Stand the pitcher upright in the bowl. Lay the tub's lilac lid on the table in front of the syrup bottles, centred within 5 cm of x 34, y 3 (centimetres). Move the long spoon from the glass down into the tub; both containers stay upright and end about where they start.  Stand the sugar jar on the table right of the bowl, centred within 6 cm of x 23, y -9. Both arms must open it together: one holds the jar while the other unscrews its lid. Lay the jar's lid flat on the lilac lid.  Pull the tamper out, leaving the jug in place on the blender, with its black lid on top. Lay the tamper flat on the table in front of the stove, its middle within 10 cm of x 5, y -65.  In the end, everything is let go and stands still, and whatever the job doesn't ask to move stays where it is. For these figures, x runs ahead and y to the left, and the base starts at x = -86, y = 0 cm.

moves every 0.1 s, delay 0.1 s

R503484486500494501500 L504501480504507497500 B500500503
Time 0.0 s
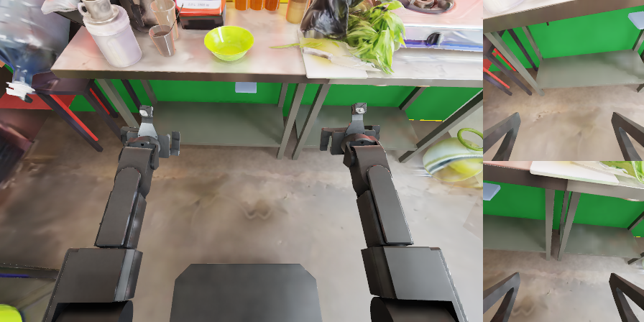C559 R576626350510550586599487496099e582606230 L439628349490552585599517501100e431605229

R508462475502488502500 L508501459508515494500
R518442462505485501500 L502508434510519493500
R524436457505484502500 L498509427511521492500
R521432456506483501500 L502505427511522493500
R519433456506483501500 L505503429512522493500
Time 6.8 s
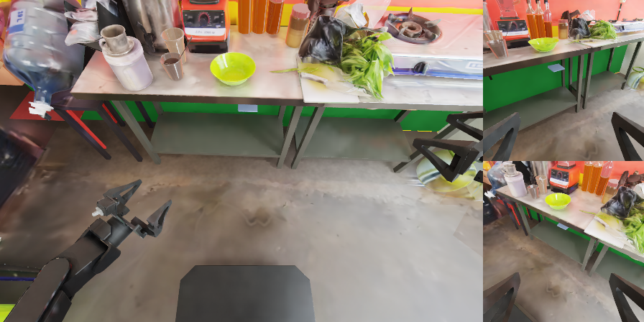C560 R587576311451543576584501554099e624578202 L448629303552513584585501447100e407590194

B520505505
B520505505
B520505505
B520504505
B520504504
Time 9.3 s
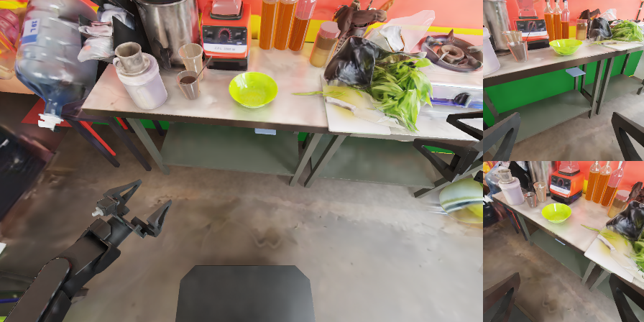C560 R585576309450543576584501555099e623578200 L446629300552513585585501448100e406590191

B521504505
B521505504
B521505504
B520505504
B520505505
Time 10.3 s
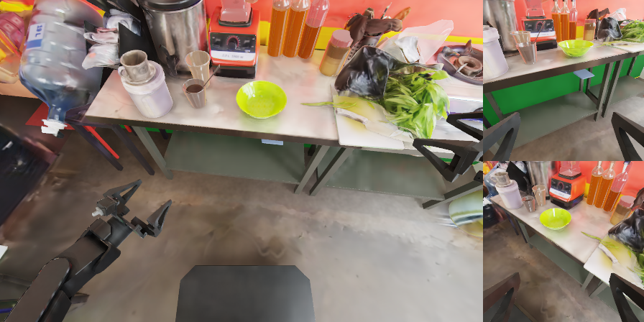C560 R584576310451543576584501554099e621578201 L445629302552513584585501447100e404590193

B520505505
B521505504
B521505504
B521504505
B520504505
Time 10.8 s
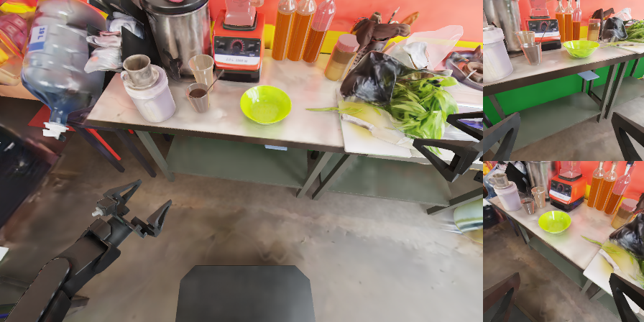C560 R584576311451543576584501554099e621577202 L445628304552513584585501447100e404589195

B520504505
B520505505
B520505504
B520505504
B520505505
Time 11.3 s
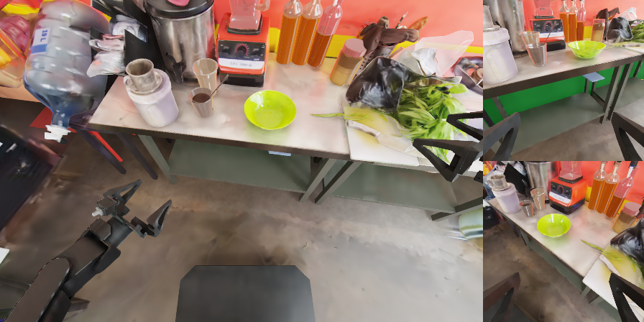C559 R587574312451543576584501554099e624575203 L448626304552513584585501447100e407587195

B520504505
B521504505
B521504505
B521505505
B520505505
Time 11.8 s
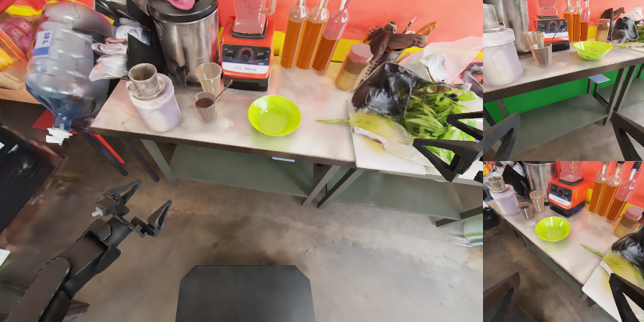C560 R583573310451543576584501554099e620574200 L444625302552513584585501447100e402586194

B520505505
B520505505
B520504504
B520504504
B520504504
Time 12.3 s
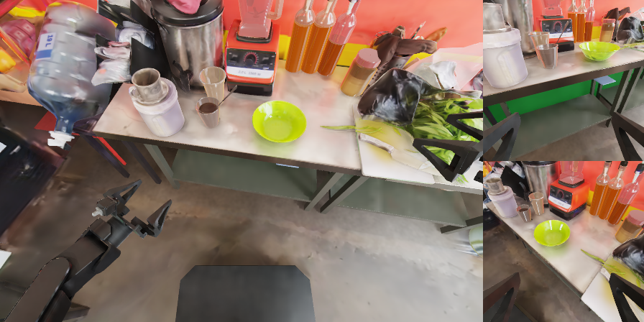C559 R584575311450543575583501555099e623576202 L445627301551513585586501448100e406588192

B521504505
B521505505
B521505505
B521505505
B520505505
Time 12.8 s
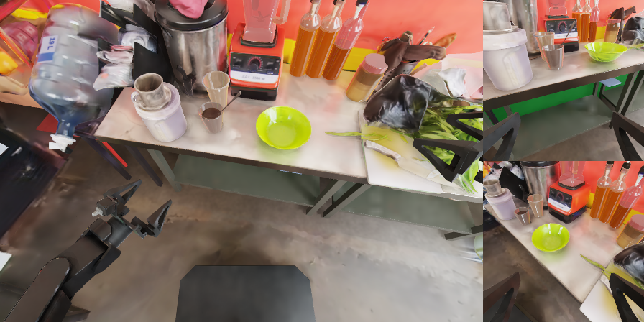C560 R587576310452543576585501553099e623578201 L448629303553513584585501447100e406590195

B520504505
B520504505
B520504504
B520505505
B520505505
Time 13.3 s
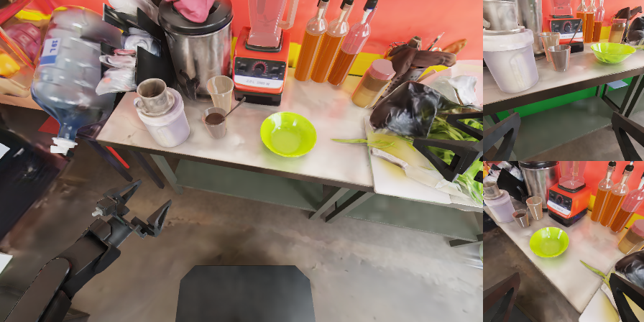C559 R586576314450543575583501555099e625577206 L447628304551513585586501449100e408589195

B520505505
B521504505
B521504504
B521504504
B521504505
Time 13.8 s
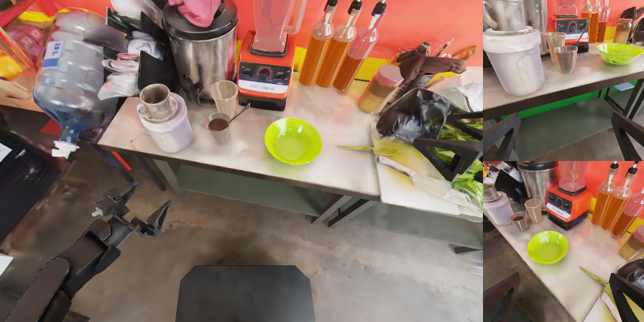C559 R588571309452543576585501553099e624572200 L448623302553513584585501447100e407584194

B520505505
B520505505
B520505505
B520505505
B520504505
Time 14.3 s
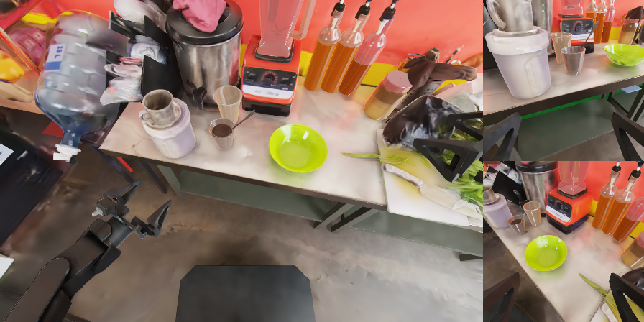C560 R588573312450543576584501555099e626575203 L449626303552513585585501448100e408587194

B520504505
B520504504
B521504504
B521505505
B521505505
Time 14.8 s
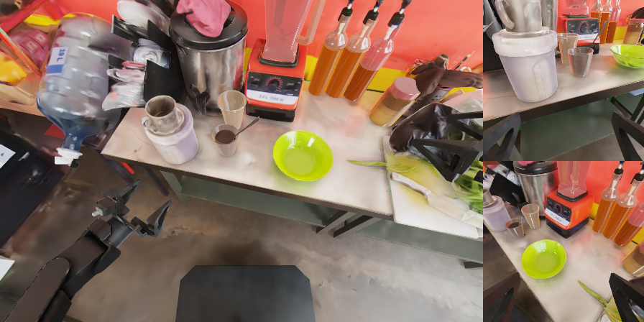C560 R586571311451543576584501554099e623573202 L447624304552513584585501447100e406585195

B521505505
B520504505
B520504504
B520504505
B520504505
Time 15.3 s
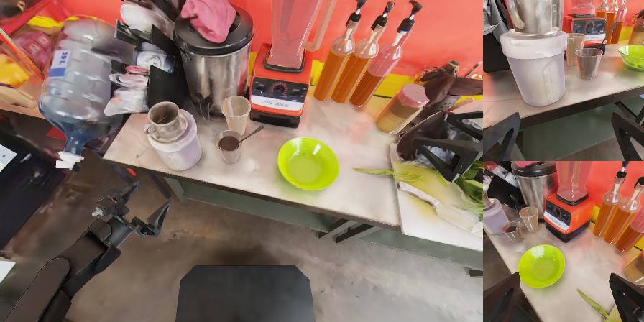C559 R587576314451543576584501553099e624577205 L448628307553513584585501447100e406589199

B520505505
B521505505
B521505505
B521504504
B521504504
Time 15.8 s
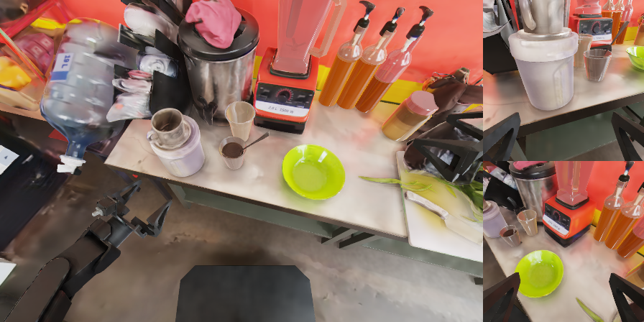C560 R588575311452543577585501553099e624576201 L449627305553513584584501446100e407588197

B520504505
B520504505
B520505505
B520505505
B521505505
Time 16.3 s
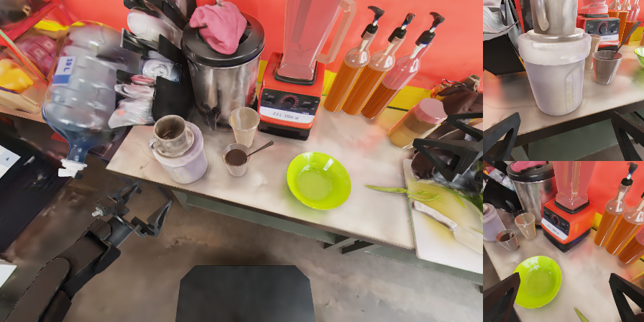C560 R588577312451543576584501554099e626579203 L449630304552513584585501447100e408591195

B516504503
B511503502
B506502501
hold
hold
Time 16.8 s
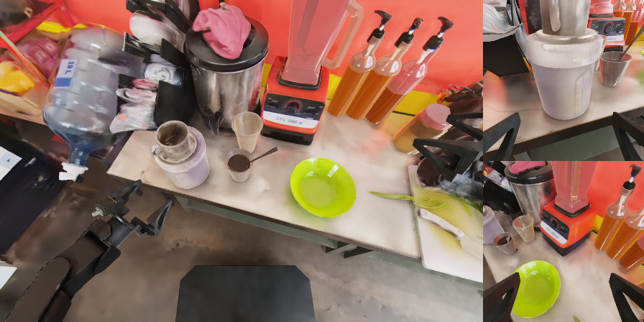C559 R584574312451543576584501554099e623576204 L445627304552513585585501448100e405588195

hold
R482498502499495497500
R464497504497489495500
R440492507498480492500
R430488508498476489500
R425491508497475489500
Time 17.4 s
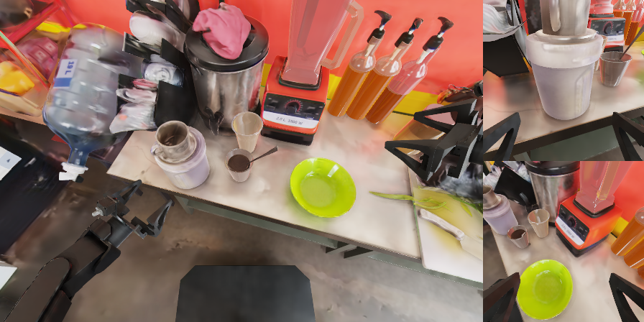C559 R568576314442552563573498568099e624576217 L445627304552513585585501448100e405588195

R424493507497476490500
R426497508497478491500
R423499508497478493500
R425504509496480494500
R429508512496482493500e464490574
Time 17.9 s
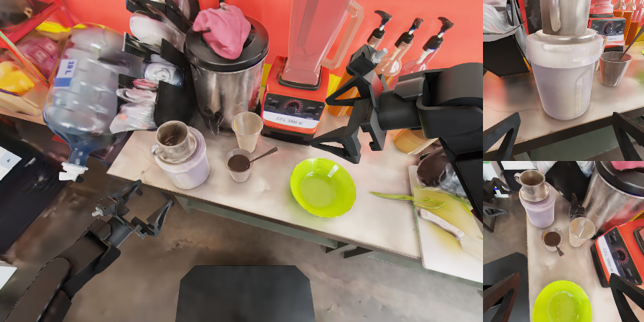C559 R531575317433567534540493592099e616578255 L445627304552513585585501448100e405588195

R430512512496483492500e463482570
R434514513496484490500
R431517513495485493500
R429520511496486493500e446480552
R434524514496488492500e448473548
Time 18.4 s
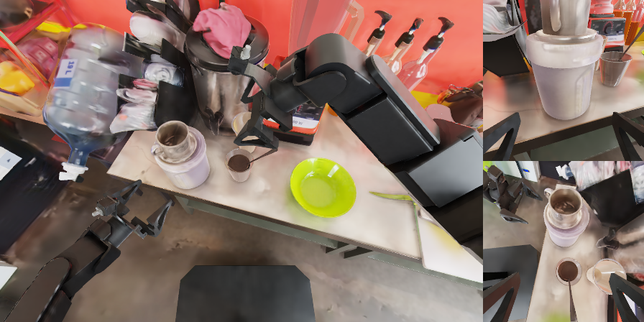C559 R494580321434575508509497600099e592575286 L445627304552513585585501448100e405588195

R438525516498488491500
R448523514497492493500
R459521510497495494500
R482512510499499496500e481485512
R498505508e497488507
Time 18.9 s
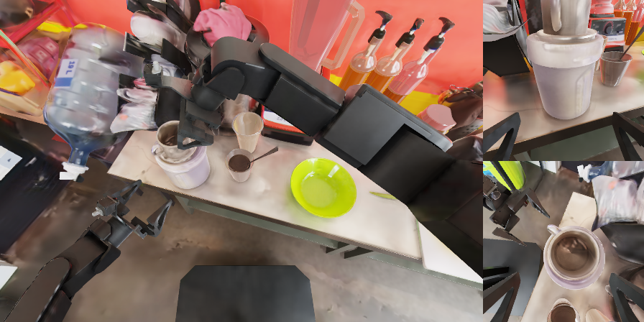C559 R467590324441581495491500600099e568567301 L445627304552513585585501448100e405588195

R506501506
R506501505
R505501504
R505501504
R503500503
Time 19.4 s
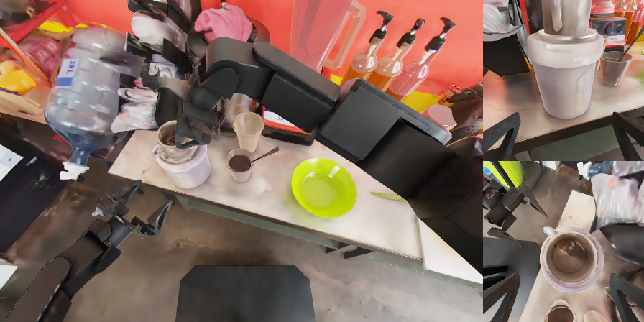C559 R467591325443582495491500600099e566565303 L445627304552513585585501448100e405588195

R501499501
hold
hold
R496509502
R492519505
R489527504
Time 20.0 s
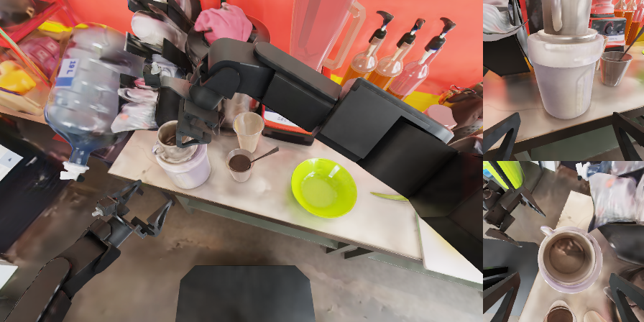C559 R467592327442581496492500600099e566564303 L445627304552513585585501448100e405588195

R484528499
R481523495
R483524493
R490518493
R495510493
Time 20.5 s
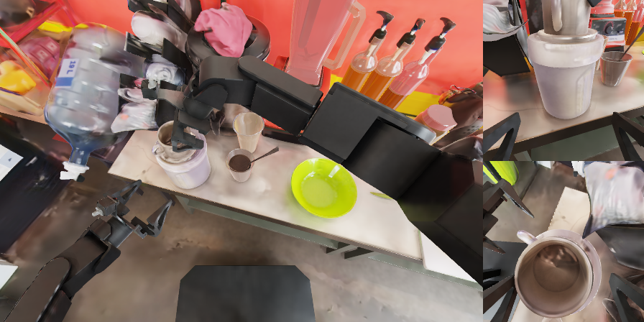C559 R461601329443582497493499600099e561565303 L445627304552513585585501448100e405588195

R497505495
R496504495
R497504495
R496504495
R496502495499499500460
R498501497499499500460
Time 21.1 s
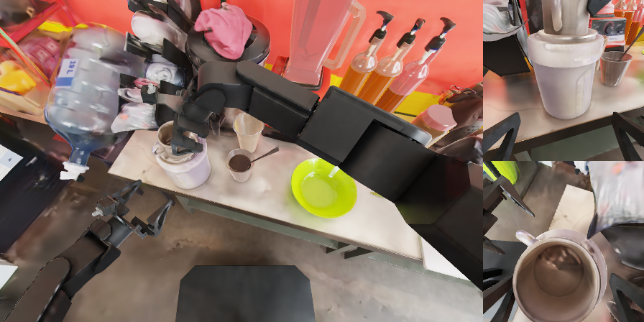C559 R461603328443582496493499600092e560566302 L445627304552513585585501448100e405588195

R499500499500500501460
R501500500500501500460
R502500500500500500460
R501500499500500500460
hold
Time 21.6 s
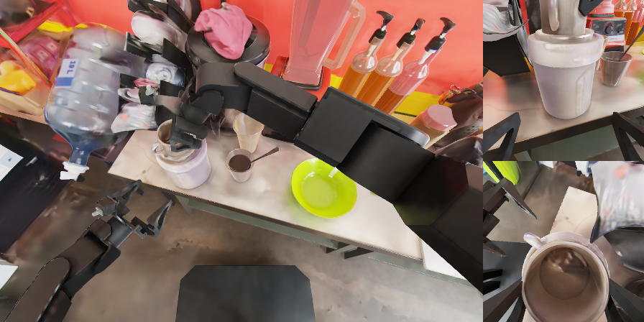C559 R460603328442582496492500600073e560567302 L445627304552513585585501448100e405588195

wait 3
R502484499
R504467499
R522458495500506502490
R543456495502512503490
R561469490502514505490
R565486483502515504490
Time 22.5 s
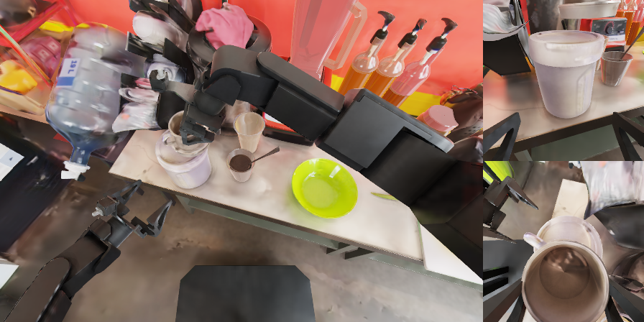C559 R473594326446584503506501600073e572568299 L445627304552513585585501448100e405588197

R567492481502515503490e569504467 L500509513501509498500
R567488484503515503490e568494466 L500519527503517497500
R569488485503515501490 L494527540502518501500
R566487485503516502490 L494525539500516502500
R566493482503515502490 L497519520498509502500
